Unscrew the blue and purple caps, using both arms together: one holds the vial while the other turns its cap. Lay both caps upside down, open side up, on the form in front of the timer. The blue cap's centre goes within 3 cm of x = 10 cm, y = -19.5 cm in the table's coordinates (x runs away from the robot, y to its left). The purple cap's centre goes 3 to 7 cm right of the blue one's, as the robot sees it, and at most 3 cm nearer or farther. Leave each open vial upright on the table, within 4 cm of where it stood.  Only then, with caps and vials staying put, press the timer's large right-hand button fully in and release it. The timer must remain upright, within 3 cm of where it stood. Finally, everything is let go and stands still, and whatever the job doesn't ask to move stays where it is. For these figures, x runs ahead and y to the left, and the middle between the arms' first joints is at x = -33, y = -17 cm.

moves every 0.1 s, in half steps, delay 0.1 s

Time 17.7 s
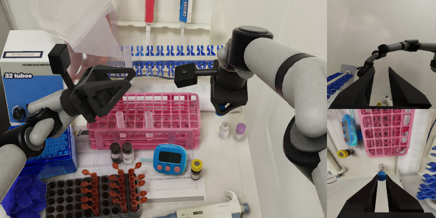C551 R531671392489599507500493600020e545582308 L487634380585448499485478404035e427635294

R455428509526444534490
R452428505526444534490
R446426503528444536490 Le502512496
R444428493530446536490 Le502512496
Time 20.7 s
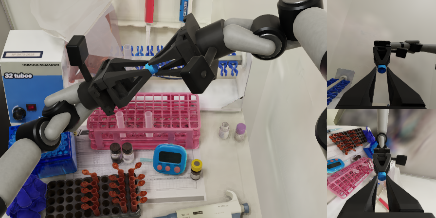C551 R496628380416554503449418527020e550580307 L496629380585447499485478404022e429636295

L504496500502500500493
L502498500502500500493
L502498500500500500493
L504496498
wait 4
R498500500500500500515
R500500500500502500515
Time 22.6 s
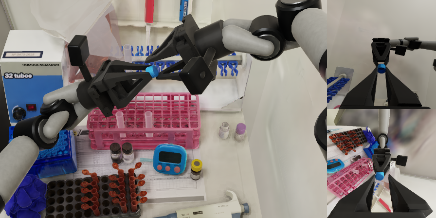C551 R495629380416554503448419527033e551580307 L495631379589454494483481403019e429633296

R540544542481530481500 L504522472533522562490
R557564549476536471500 L510522469533524562490
R565576556472540466500 L506520470532524564504
R569582558470542466500 L504522470532524564500
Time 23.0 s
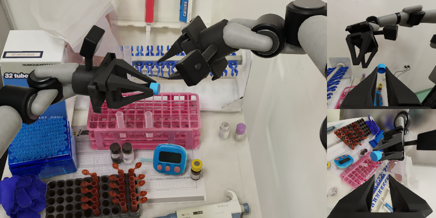C551 R503638388427568510444432548033e552582307 L497636374597497474474492404019e426621299

R569578554472544466500 L504524470530520566490
R563574546472544466500 L506528470530516566490
R557566525472540464500 L503536474526504570504
R563562512474540462500 L499544476522496571500
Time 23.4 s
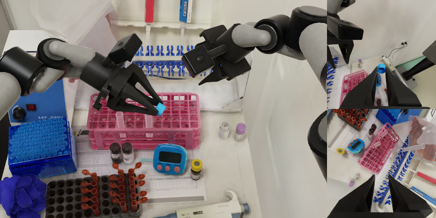C551 R517652397448584515449455573033e551585309 L499642368585540466464497407019e425609300

R573554490476538461500 L497548476520488571490
R575544478476538459500 L499550480520482569490
R574536466478536457500 L499554480518476567504e530426498
R580536463478536457500 L501556480516472565500e548438509
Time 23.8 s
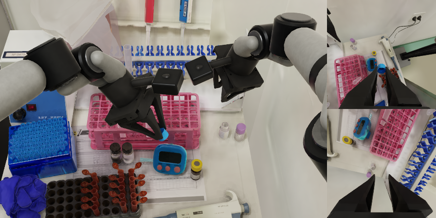C551 R534665396481598508466486593033e549584308 L500655362552583481476493403019e426592298

R554548471486526471500 L509554478516472563490
R531562484491514481500 L519550475516474563490
R508556492496506492500 L517572477513480551504
R502552494 L517590481510486539500
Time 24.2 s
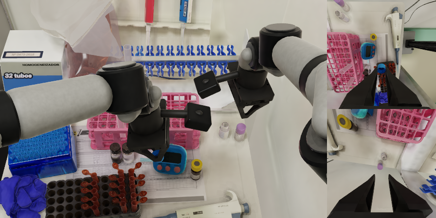C551 R543674391499600501480499598033e548584308 L500667358513599498500498400019e437586302

R506530500 L507586490503492520490
R508522504 L500574492500498508490
R506512502 L500536500500500500504
R504508500 L496514504
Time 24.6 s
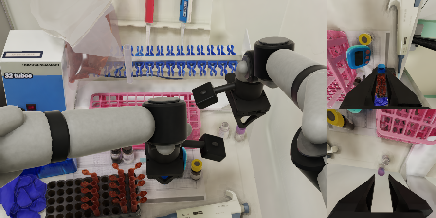C551 R543680390500600500481500598033e547588309 L502682355501600500505500400019e446593306

L500502502500500500490
R504500502
hold
R504502502
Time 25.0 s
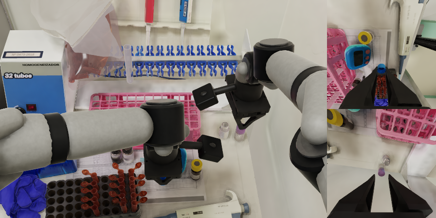C551 R543680390500600500481500598033e547589309 L501683356501600500506500400019e446594306

hold
hold
L500500500502500500504
hold
L498500500500500500490
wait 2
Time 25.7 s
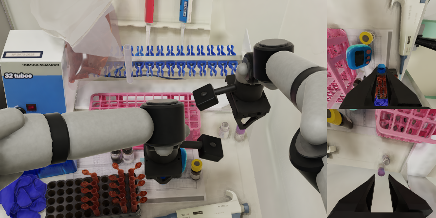C551 R544681390500600500481500598033e547589309 L501682356500600501506501400019e446594306

R500508500500498500500 L500520500
R500516500 L500540500
R498522498498494502500 L500550498
R494522496498494502500 L502550494
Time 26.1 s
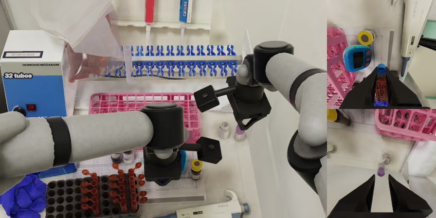C551 R545682391501600501481500598033e547590310 L501686357500600501506501400019e446597307

R494520496500494502500 L504534496
R492518498 L504526498500502500504
R494510498 L502514500500502500514
R496504498 L502506500500500500509
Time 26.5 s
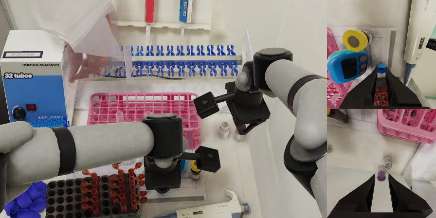C551 R544686390501600501478500598033e547592310 L501692356500600501506501400021e447601307

R496500500 L502504498500500500506
hold
R496498500
hold
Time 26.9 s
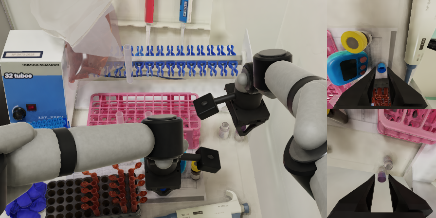C551 R544686390500600500478500598033e546593310 L501693356500600501506501400029e447601307

hold
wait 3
R500500500500500500478
R500500500500500500478
R500500500500500500488
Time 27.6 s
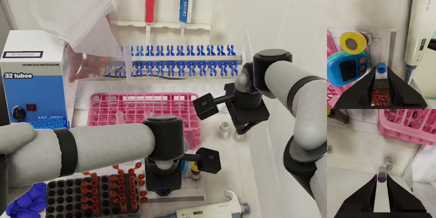C551 R544686390500600500478500597022e546593310 L501693356500600501506501400029e447601307

R500500500500500500493
R500500500500500500493
R500500500500500500493
R500488500 L500474500
R500476500 L500450500
R502458500 L502412504500502492500
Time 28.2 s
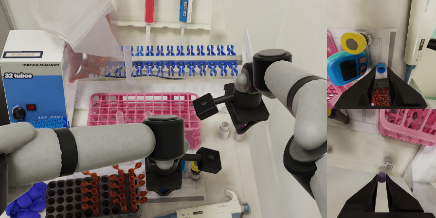C551 R543686390500600500477500597019e547592310 L502691356500600501505501400029e446600307

R506444502 L496392508499502486500
R506432498498508502490 L501408522498506462500
R500426494498512504490 L510438527495510442500
R487422487496522508490 L501470522492510435500
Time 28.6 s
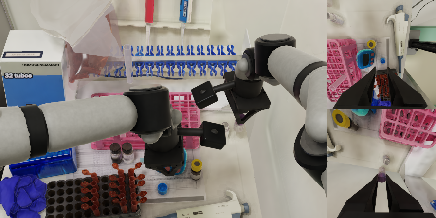C551 R542676389499600500478500597019e548585308 L506673358519598501498501400029e439592304

R477422483495532512490 L497482518490510435500
R471424480495536512490 L505480516490512435500
R465422480495536512490 L507474522492510433500
R459422478495536510490 L503472522492506433505
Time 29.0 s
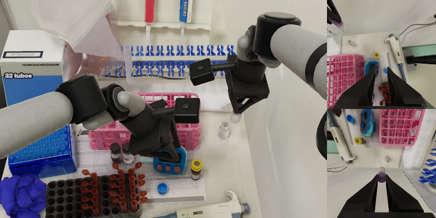C551 R538662385492600497499502600019e549575304 L508668362561579492488499401029e426600299

R459426476495538510490 L501470520492504433505e483566489
R456430471496538508490 L501462522492500433505e490566491
R454432471498538504490 L503454524492496433500
R453436475498534502490 L503448524492492433500
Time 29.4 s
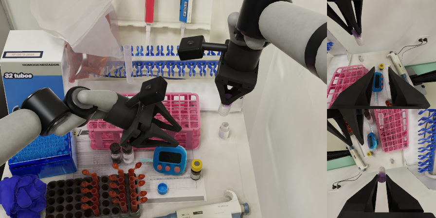C551 R530649380487599497525507596019e548566299 L508660368590543488487501401034e423614297

R453440477498532502490 L507446518492490431500
R461454478498528500490 L505446518494488436500
R459462478498522500490 L501448520493490440500
R469470484498516500490 L501458516495492454500
